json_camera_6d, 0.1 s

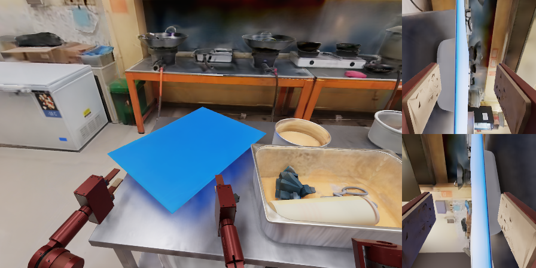R 60 169 649, -8 -55 83, 1 83 55, 46. L -304 154 690, 28 -53 80, 0 -84 -55, 41. Base. Camera 615, -1 -82 -57
{"right": {"position": [0.060, 0.169, 0.649], "rotation": [0.997, -0.051, 0.065, 0.006, 0.833, 0.553], "gripper": 0.046}, "left": {"position": [-0.304, 0.154, 0.690], "rotation": [-0.960, -0.157, 0.232, 0.004, -0.836, -0.549], "gripper": 0.041}, "base": [0.000, 0.000, 0.000]}

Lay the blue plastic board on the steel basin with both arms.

{"right": {"position": [0.060, 0.178, 0.660], "rotation": [0.997, -0.053, 0.062, 0.011, 0.834, 0.552], "gripper": 0.044}, "left": {"position": [-0.304, 0.154, 0.691], "rotation": [-0.960, -0.157, 0.232, 0.004, -0.836, -0.548], "gripper": 0.041}, "base": [0.000, 0.000, 0.000]}
